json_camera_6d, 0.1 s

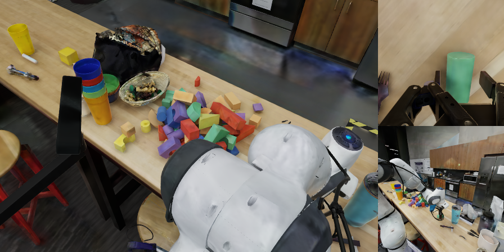R 349 225 940, -1 59 81, -11 -81 58, 62. Camera 863, 0 -68 -73
{"arm": {"position": [0.349, 0.225, 0.940], "rotation": [-0.993, 0.086, -0.078, -0.115, -0.806, 0.581], "gripper": 0.062}}

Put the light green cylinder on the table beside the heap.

{"arm": {"position": [0.348, 0.206, 0.917], "rotation": [-0.993, 0.084, -0.077, -0.113, -0.806, 0.582], "gripper": 0.076}}
